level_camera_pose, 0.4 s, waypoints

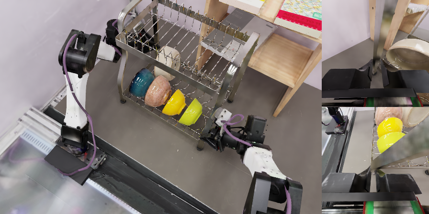R 149 877 402, -80 33 49, 54 5 84, 12. L -17 856 828, 98 4 21, 21 -5 -98, 23. Camera 984, 0 86 51, 100 0 0
R537719350420533549554505584012 L496714457598504521521495402023

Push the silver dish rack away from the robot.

R538720352421531552556502583000 L496715457599505517517497401045
